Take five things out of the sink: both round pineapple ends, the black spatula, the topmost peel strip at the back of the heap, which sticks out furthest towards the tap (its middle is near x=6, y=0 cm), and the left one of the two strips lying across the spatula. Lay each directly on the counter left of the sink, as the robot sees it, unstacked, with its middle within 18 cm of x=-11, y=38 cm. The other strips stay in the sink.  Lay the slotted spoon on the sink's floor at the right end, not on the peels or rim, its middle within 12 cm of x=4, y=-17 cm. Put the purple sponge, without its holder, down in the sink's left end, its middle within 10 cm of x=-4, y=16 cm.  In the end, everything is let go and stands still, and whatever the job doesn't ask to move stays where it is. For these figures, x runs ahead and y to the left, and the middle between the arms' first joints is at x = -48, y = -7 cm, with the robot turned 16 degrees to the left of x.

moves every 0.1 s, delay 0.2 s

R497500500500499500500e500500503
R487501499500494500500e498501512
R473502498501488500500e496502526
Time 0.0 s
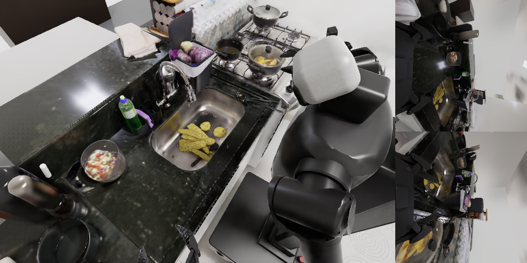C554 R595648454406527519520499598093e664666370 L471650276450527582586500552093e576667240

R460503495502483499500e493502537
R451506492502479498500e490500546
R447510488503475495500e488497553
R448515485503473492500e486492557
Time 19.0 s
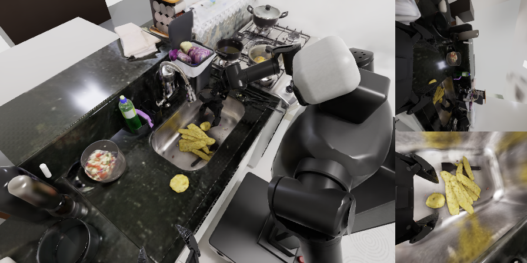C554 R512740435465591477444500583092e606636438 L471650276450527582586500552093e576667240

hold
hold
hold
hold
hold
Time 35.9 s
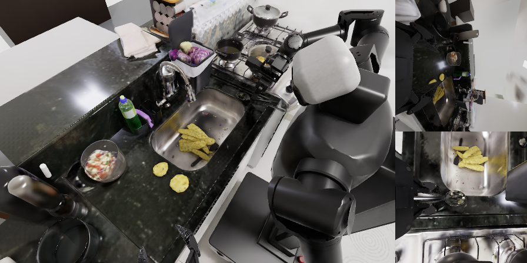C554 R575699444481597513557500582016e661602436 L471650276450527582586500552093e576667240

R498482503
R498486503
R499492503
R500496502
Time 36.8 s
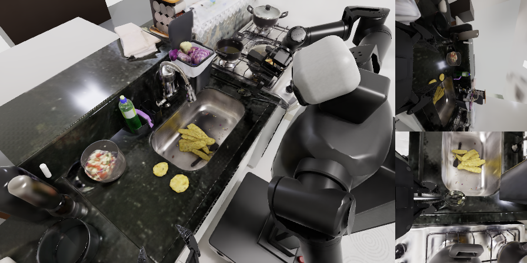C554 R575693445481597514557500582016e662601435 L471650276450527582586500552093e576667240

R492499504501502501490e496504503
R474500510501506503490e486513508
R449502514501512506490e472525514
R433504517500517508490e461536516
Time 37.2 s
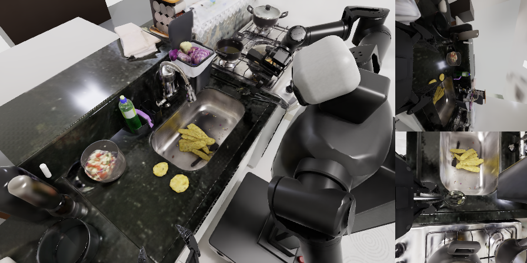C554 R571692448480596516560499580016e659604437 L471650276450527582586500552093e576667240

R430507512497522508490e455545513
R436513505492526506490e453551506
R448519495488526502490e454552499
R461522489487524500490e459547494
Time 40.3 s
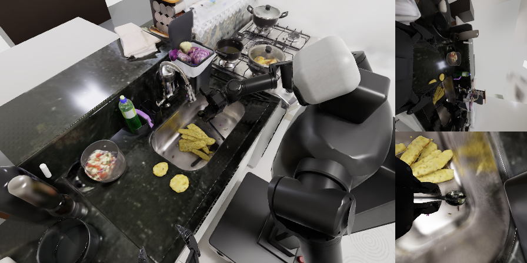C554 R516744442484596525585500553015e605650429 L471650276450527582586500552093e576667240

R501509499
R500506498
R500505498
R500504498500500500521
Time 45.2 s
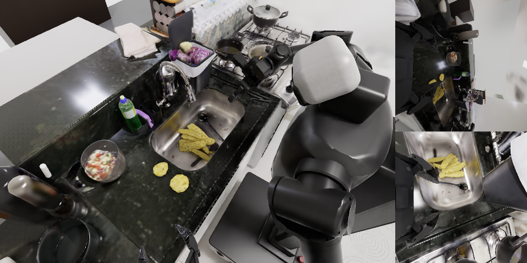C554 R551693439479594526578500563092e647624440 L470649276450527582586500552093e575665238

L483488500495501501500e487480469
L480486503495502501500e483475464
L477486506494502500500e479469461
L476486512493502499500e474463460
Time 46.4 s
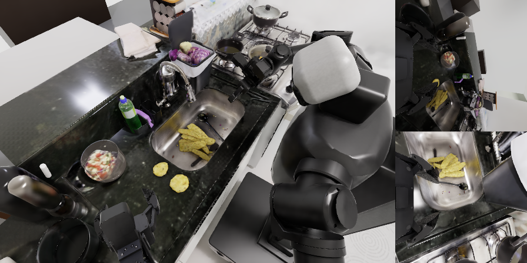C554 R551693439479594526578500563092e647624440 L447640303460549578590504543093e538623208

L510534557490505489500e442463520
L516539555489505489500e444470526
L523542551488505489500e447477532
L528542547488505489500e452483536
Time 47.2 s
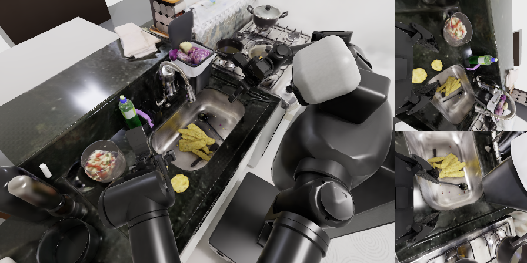C554 R551693439479594526578500563092e647624440 L463668342486578561593490535093e499603229

L526524518493503495500e482502525
L522518512495503496500e487502519
L513511507497502497500e493502512
L504504503e497501505
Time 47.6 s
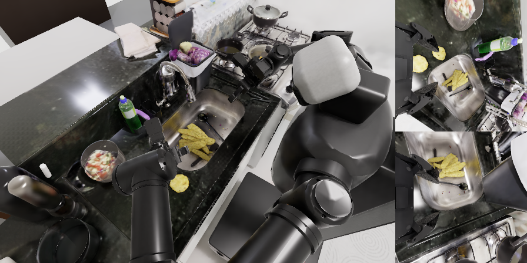C554 R551693439479594526578500563092e647624440 L474678349495584553594486531093e492603239

hold
hold
hold
hold
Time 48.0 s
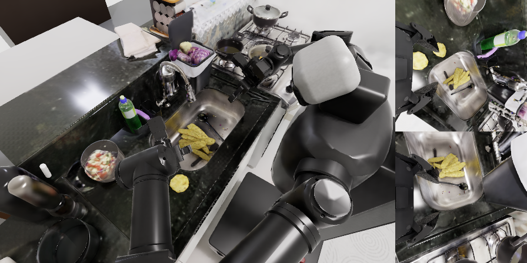C554 R551693439479594526578500563092e647624440 L475679350496585552594485531093e490603242

L500502503500499500500e498501503
L497508513500497500500e493503512
L494516527500494499500e487507525
L494527538499492498500e482511538
L497538546497489497500e481517549
L502548550495487496500e483525558
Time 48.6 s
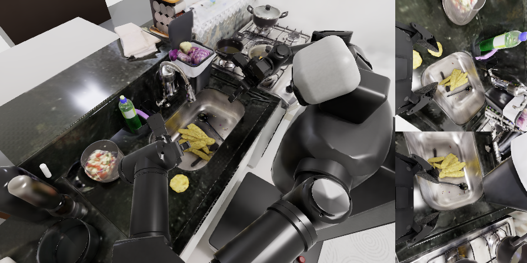C554 R551693439479594526578500563092e647624440 L473686362491585551590485541093e486608254

L510557549493485496500e488532563
L518563546492483495500e496537566
L529566539490483495500e504541565
L538568529487483495500e512543563
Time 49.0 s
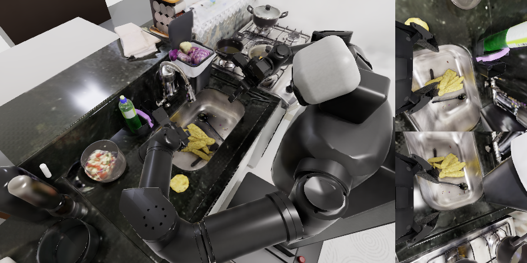C554 R551693439479594526578500563092e647624440 L475704379485590542579485560093e483617274

L547563521486484494500e519541558
L550554513487486494500e523537550
L546543507488489495500e523531540
L538532502490492496500e520523529
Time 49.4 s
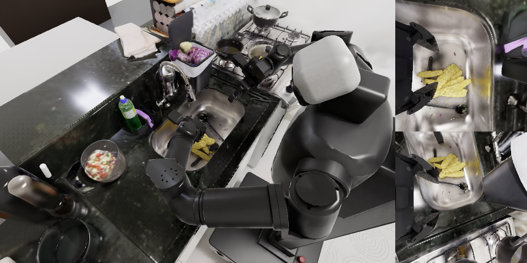C554 R551693439479594526578500563092e647624440 L491729388484597520561494579093e489632296

L524519501494495498500e513514518
L510508500498498500500e506505507
L502502499
hold
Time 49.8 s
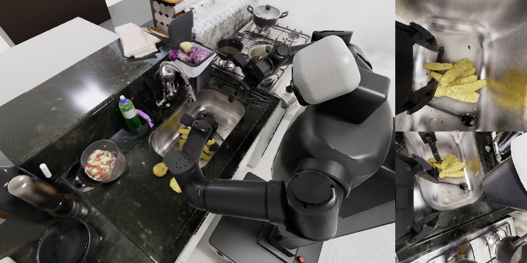C554 R551693439479594526578500563092e647624440 L502737388485598510555500584092e495639305

hold
hold
hold
L498505499499500500460
L498510499499500500460
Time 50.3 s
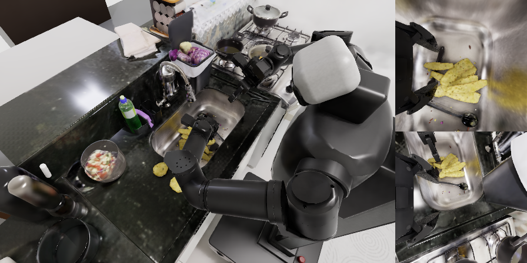C554 R551693439479594526578500563092e647624440 L502737388485598510555500583092e495639305

L499512500500500500460
L501513499500500500470
L501512499500500500485
L501512500500500499493
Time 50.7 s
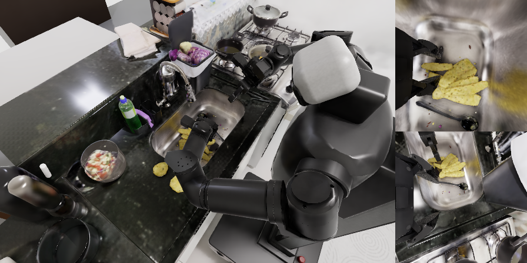C554 R551693439479594526578500563092e647624440 L501742387485598509555500584046e496640306

L501511500
L500511499
L501510500
L501508500
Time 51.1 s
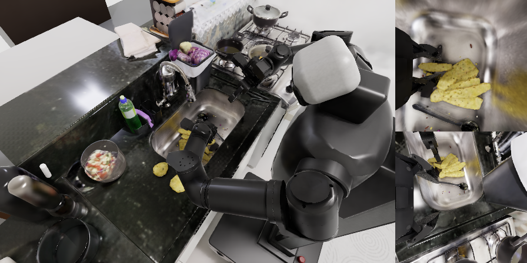C554 R551693439479594526578500563092e647624440 L501746387486599509554500584042e498642307

L502505500500501500460
L501502500500501500460
L501501500500501500468
L501501500500500500476
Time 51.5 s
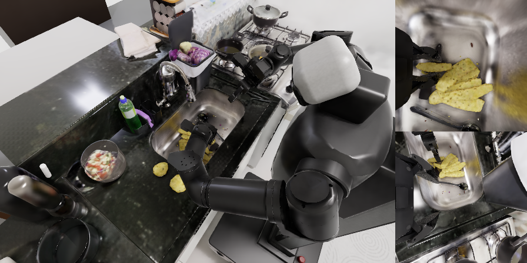C554 R551693439479594526578500563092e647624440 L501747387486599509555500584024e498642307

L501501501500500500476
L501501501500500500476
L501495501
L500489501
L499490501
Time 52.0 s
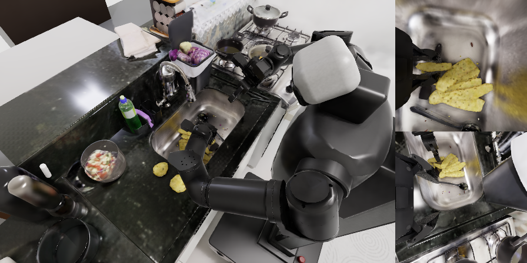C554 R551693439479594526578500563092e647624440 L502747387486599509555500583024e498642307

L497488503
L498486502
L497482504
L496482503
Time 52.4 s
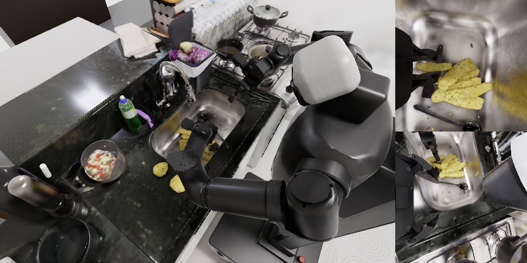C554 R551693439479594526578500563092e647624440 L502742387486599509555500583024e497640307

L497484503
L498490502e499501497
L498495502e501503498
hold
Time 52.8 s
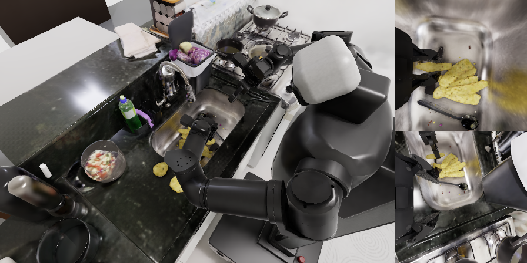C554 R551693439479594526578500563092e647624440 L501737388486599509555500583024e496639306

hold
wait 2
L490495497500500501490e496495497
L469481490500502502490e486482489
L443460481501504503490e475464477
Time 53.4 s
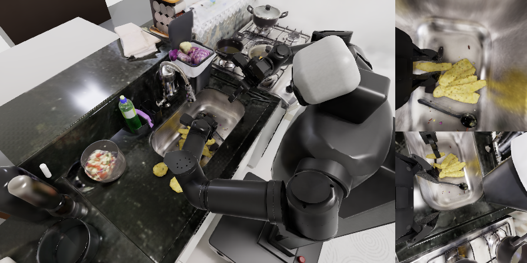C554 R551693439479594526578500563092e647624440 L499736387486599509556500583024e493635303

L425440472502505504490e470449466
L422427464503504504490e472440457
L431420460504504503490e479440452
L447423460505504501490e488447452
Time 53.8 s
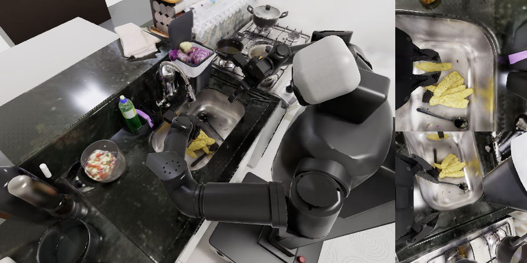C554 R551693439479594526578500563092e647624440 L475717378484598512561500579024e486623293

L465436467505502500490e495459459
L481459479503501500490e499474474
L494483492e500489490
L500497498
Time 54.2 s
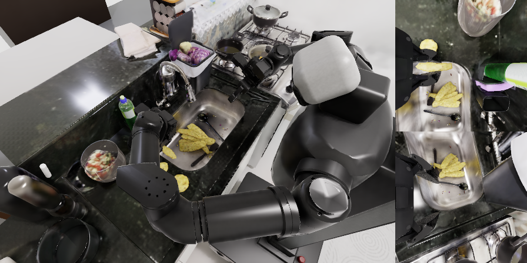C554 R551693439479594526578500563092e647624440 L459692365484597518564496577024e481607279

L502500500
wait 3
L494500495501500500490e500499495
L477501480502501502490e501499485
L454503454501501504490e503499471
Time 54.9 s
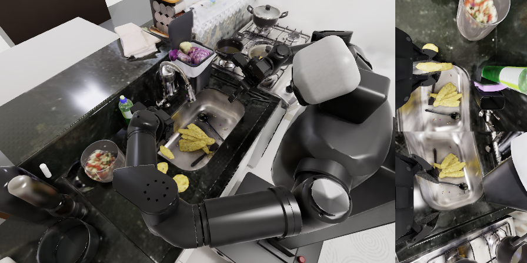C554 R551693439479594526578500563092e647624440 L457691364484597520565495576024e481604274

L441505427500499503490e506499460
L441507404498497501490e509499454
L452509389495495499490e512499453
L468509388494493496490e514500458
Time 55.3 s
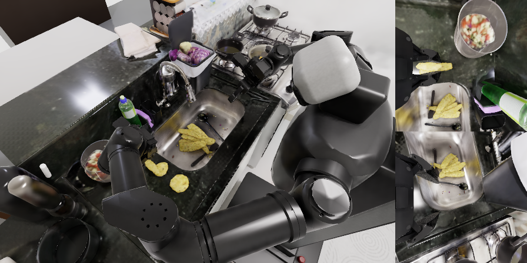C554 R551693439479594526578500563092e647624440 L438694339482596520567498574024e483604263

L483507403495493495490e513500467
L492504437496494496490e509500479
L497500475499497498490e503500492
L499499496
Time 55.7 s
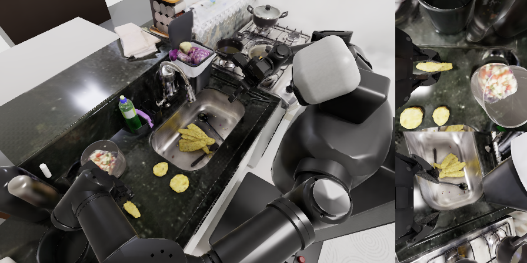C554 R551693439479594526578500563092e647624440 L429697301486599510560500580024e486604249

hold
hold
hold
hold
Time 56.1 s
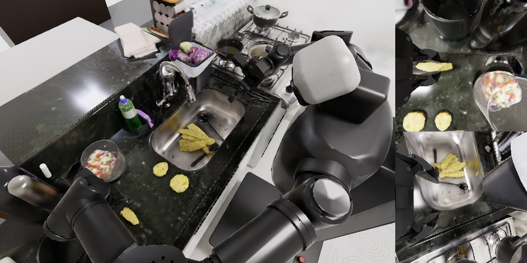C554 R551693439479594526578500563092e647624440 L429697301486598511560499580024e487604248

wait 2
L500507500
L500513500499500501490
L500512500
L501511500
L500512501
L501509501
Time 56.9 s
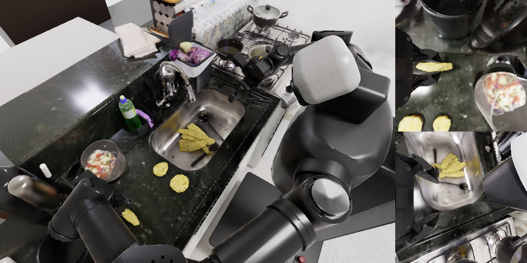C554 R551693439479594526578500563092e647624440 L428701300485598510560500580024e487605248

L501506500
L500505501
L500504501500500500524
L500502501500500500524
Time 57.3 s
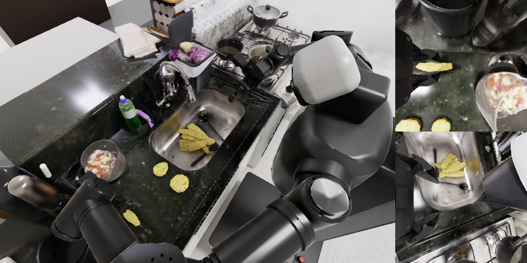C554 R551693439479594526578500563092e647624440 L428704300485598510560500580024e487606249

L500501501500500500521
L500501500500500500509
hold
hold
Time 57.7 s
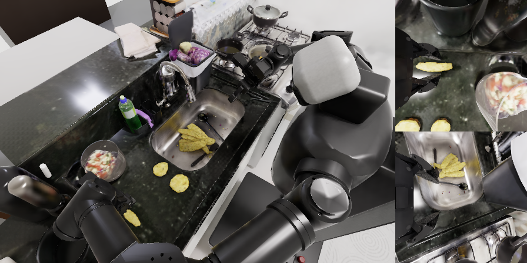C554 R551693439479594526578500563092e647624440 L428704301486598510560500580047e487606249

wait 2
L500495500
L500489500
L499484501
L498482501
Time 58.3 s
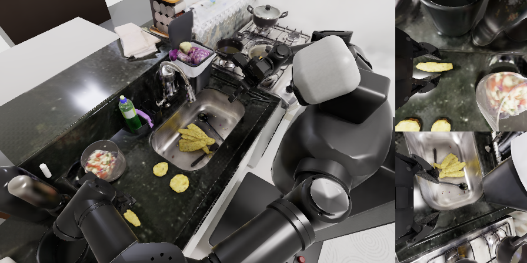C554 R551693439479594526578500563092e647624440 L429702300486599510560501580047e487606249

L499482501
L499482501
L499485501
L498491501
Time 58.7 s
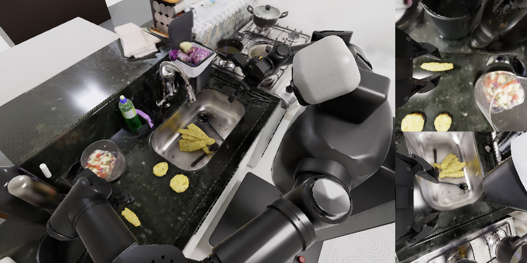C554 R551693439479594526578500563092e647624440 L429697300486599510560501580047e487604248

L499496500
L499498500
L499498500
L500498500
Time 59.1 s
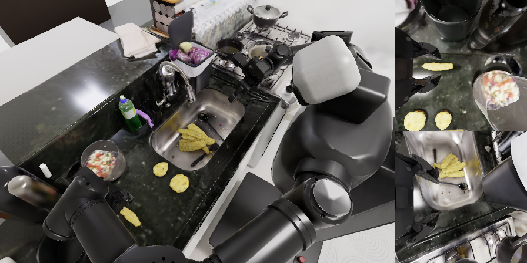C554 R551693439479594526578500563092e647624440 L429695301486598510560500580047e487604248

L499498500
L499498500
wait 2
L502500510500504501500e498499504
L506502538501513503500e494497514
L518505574502526505500e489495527
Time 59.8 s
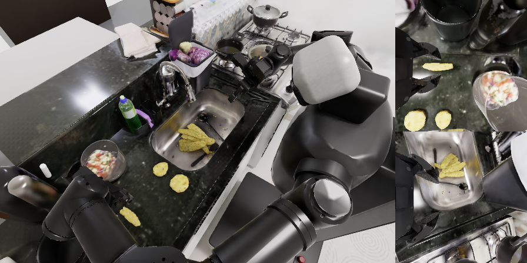C554 R551693439479594526578500563092e647624440 L428695301485598511561501579047e486603250

L535507601503537505500e486493539
L555508610503544505500e487491545
L572508604503547504500e489489546
L582508585502545501500e493489542
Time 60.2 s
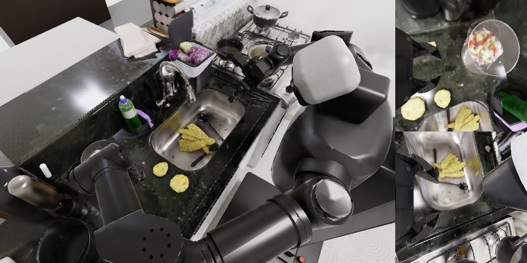C554 R551693439479594526578500563092e647624440 L444697342486596525593504536047e483600263

L575508559501538500500e496490535
L551506532500524500500e498494522
L523504510499510500500e500497509
L505502501
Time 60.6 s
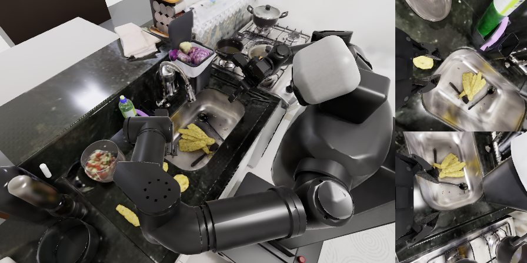C554 R551693439479594526578500563092e647624440 L470699362498595530600504493047e481597275

hold
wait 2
L502505504500502500500e500502504
L506518514501506500500e499506515
L513535526501513500500e499513529
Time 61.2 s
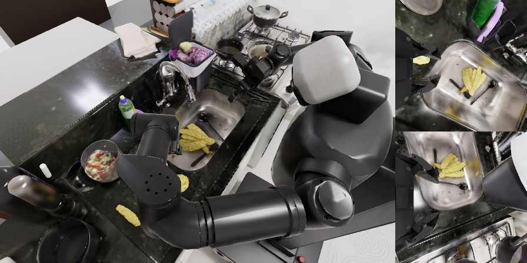C554 R551693439479594526578500563092e647624440 L470699363498595530600504491047e481598278

L525551532500520500500e500521541
L539559535499525499500e504527548
L552563531498529498500e508531550
L560561524498532497500e512531548
